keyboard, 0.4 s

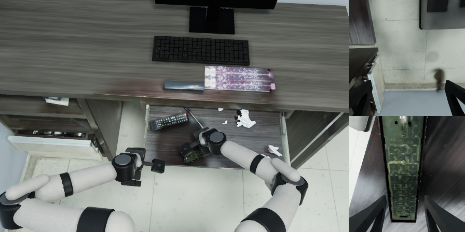R 144 1242 487, 5 100 3, -40 -1 91, 47. L -127 1126 349, 1 100 0, -9 0 -100, 89. Camera 1282, 1 89 46, 100 -1 0

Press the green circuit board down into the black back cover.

R> d16 f3 w6 x26
